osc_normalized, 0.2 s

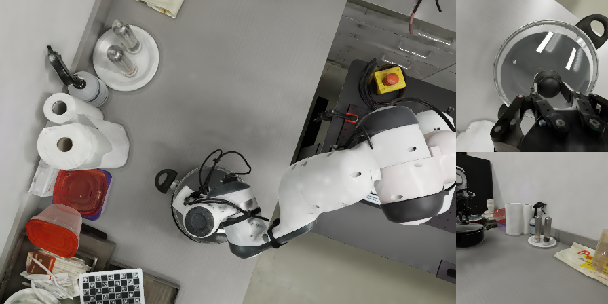R 470 301 175, -4 -4 -100, -52 85 -1, 44. Camera 461 186 1487, 1 -4 -100, -94 -34 0

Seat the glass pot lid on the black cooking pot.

[0.004, 0.002, -0.007, 0.000, 0.000, 0.000, 0.91]
